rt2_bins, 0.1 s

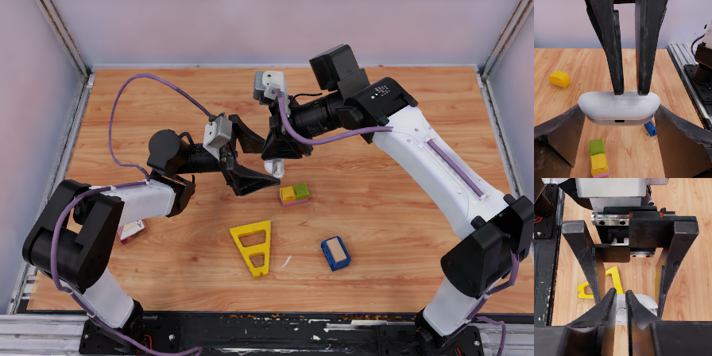R 277 24 290, -4 87 -48, 100 2 -5, 12. L 284 11 235, 0 -99 14, -100 1 2, 69. Camera -160 -5 943, 50 3 -86, 2 -100 -3

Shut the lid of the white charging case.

0 128 129 121 128 128 127 225 128 128 128 128 128 128 178
